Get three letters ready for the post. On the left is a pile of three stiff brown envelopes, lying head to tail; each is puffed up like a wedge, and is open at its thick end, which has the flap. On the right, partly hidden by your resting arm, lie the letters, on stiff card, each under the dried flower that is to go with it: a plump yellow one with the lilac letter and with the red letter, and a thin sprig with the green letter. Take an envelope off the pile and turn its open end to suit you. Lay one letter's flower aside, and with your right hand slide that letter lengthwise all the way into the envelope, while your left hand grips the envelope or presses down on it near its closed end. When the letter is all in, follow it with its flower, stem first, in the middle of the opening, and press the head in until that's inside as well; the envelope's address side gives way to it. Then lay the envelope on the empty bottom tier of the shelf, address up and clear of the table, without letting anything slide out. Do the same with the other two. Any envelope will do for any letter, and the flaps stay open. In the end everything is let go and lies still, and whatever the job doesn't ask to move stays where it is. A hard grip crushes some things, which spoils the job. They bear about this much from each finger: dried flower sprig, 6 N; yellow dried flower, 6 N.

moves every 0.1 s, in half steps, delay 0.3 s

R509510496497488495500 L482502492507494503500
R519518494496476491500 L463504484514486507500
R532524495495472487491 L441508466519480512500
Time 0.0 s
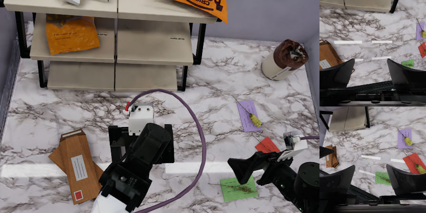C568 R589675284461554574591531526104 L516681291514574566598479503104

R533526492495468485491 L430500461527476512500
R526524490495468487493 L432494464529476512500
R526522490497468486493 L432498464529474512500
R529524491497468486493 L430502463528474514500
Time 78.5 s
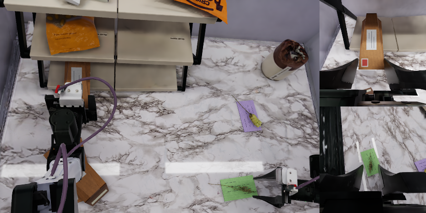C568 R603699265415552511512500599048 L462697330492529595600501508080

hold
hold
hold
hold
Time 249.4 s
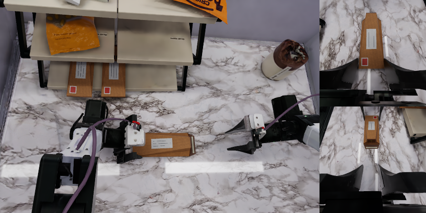C568 R584699301412547492490497599048 L519713298591540504505500400079

L495478495497498503490
L495456489494498499490
L496420493494498493490
L498386500497496488490
L492368520508486482490
L485360542517476478490
L476380540517466476490
L467406528513460475490
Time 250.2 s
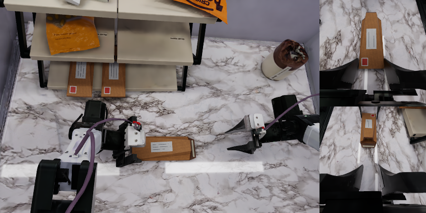C568 R584699301412547492490497599048 L519707295591542503505495400079

L466424520510456473490
L466426522513456475490
L462422531519452475490
L454418539524448478490
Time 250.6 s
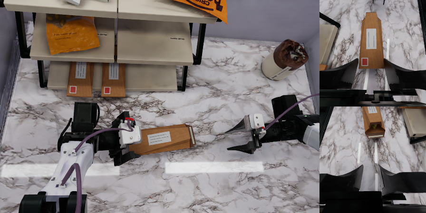C568 R584699301412547492490497599048 L514699296590538521524497403079

L451424546525444482490
L453428554526440486490
L465432561524440490490
L471438564523440493490
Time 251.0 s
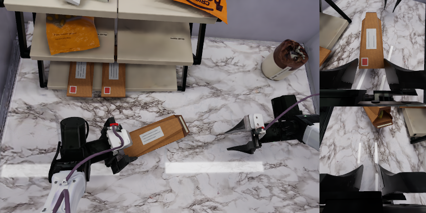C568 R584699301412547492490498599048 L508697295584532543547495412079

L481440570523444493490
L494442571521448495490
L498444574521452495490
L500448574520454496490
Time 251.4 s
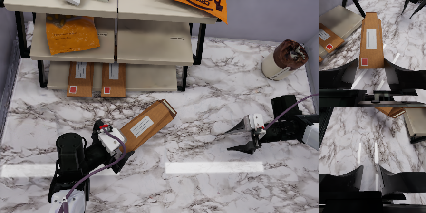C568 R584699301412547492490498599048 L504697299570531565569496428079

L502454573518454496490
L502458573516454496490
L503452577518454496490
L503442585521454493490
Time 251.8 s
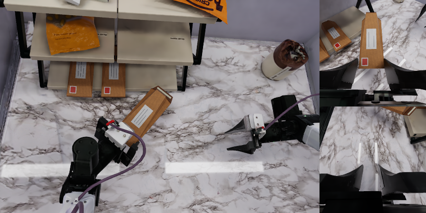C568 R584699301412547492490498599048 L506698305554533578583498444079

L504434591525454492490
L507430593525454492490
L509432592524452490490
L511432592524452490490
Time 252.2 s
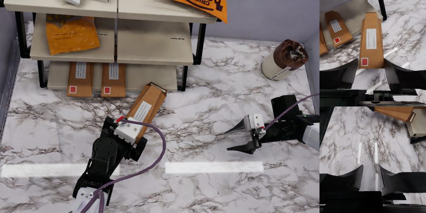C568 R584699301412547492490498599048 L508702309540538584590501457079

L510436590522450489490
L512440588520448489490
L512442588518446490490
L513448585518446490490
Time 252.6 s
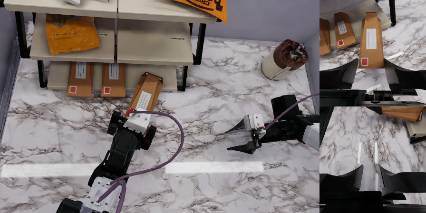C568 R584699301412547492490498599048 L511702316523537590596505473079

L518448578518454488490
L520446571517462486490
L512444555517474486490
L506442544519482485490
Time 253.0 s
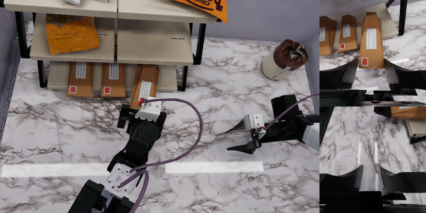C568 R584699301412547492490498599048 L515702325504536593599507493079

L499444533517488486490
L501446533517490486490
L505446532517492486490
L508444533517494486490
